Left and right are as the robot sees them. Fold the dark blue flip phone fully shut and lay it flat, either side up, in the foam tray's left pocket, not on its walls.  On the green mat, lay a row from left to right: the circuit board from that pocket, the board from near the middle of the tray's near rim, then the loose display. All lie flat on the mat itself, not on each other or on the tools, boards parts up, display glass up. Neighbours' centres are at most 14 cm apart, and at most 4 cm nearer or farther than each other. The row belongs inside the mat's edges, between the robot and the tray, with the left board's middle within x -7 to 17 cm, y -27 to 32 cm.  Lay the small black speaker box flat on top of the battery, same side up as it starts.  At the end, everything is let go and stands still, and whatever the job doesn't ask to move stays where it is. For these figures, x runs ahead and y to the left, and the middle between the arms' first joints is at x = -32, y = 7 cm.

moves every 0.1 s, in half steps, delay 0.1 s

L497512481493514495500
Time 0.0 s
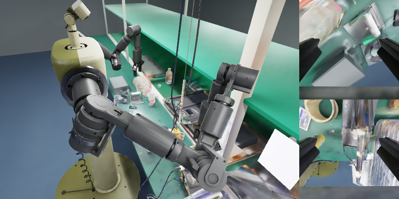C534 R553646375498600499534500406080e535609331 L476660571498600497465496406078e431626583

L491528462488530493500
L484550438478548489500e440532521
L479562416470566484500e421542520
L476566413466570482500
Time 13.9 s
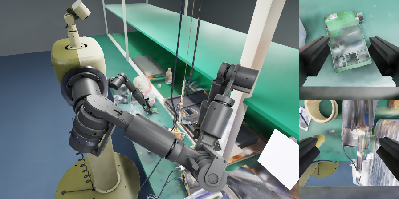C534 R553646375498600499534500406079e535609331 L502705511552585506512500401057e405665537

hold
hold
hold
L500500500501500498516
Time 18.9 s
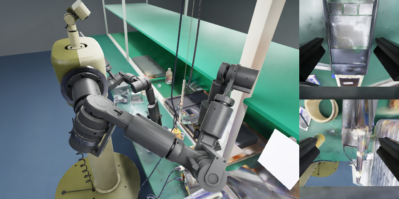C534 R553646375498600499534500406079e535609331 L514704460521597491531502595067e451636519

L500500500500500500489
L500502500500500500489
L500500500500500500495
L500500500500500500495
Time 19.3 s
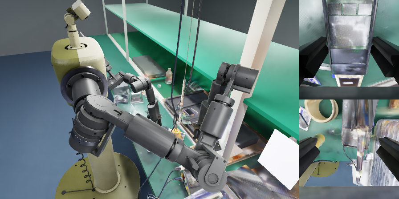C534 R553646375498600499534500406079e535609331 L514704460521597491531502595060e451636519

L500500500500500500495
L500500500500500500505
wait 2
L483484495496490500500
L466468489491480501500
L464450488479456509500
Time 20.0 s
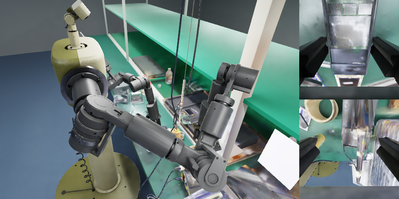C534 R553646375498600499534500406079e535609331 L511700458522597489524506597060e450638519

L465436484469432513500e480520490
L486442486465426516500
L506452491465426518500
L512454492463424518500
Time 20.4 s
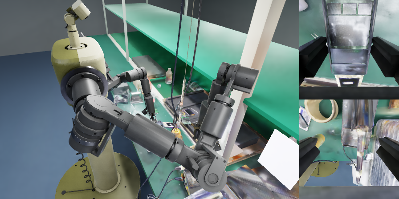C534 R553646375498600499534500406079e535609331 L508688455520595475466530589060e446642518

L512454492463424518500
L510452491461432523500e495506513
L511450487455440527500e496506516
L512448485451448530500
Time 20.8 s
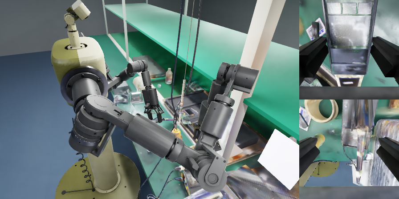C534 R553646375498600499534500406079e535609331 L510678454521588458421541545060e444644519

L511448483449454531500
L509448482447454531500e479518515
L511450483447456531500e473524519
L508464480445468530500
